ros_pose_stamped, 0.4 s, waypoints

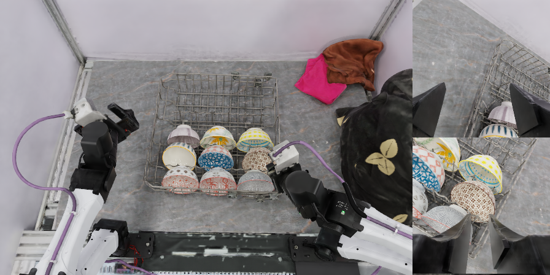R 199 -148 188, 86 34 -38, 44 -87 21, 26. L 318 307 232, 95 18 -26, 29 -85 44, 85. Camera -143 26 978, 48 2 -88, 2 -100 -2
right_pose: {position: {x: 0.1986, y: -0.1477, z: 0.1880}, orientation: {x: -0.793, y: -0.250, z: -0.555, w: 0.040}}
right_gripper: {position: 0.0257}
left_pose: {position: {x: 0.3177, y: 0.3074, z: 0.2324}, orientation: {x: 0.751, y: 0.258, z: 0.602, w: 0.085}}
left_gripper: {position: 0.0854}

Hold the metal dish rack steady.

right_pose: {position: {x: 0.1528, y: -0.0539, z: 0.1708}, orientation: {x: -0.693, y: -0.472, z: -0.542, w: 0.058}}
right_gripper: {position: 0.0248}
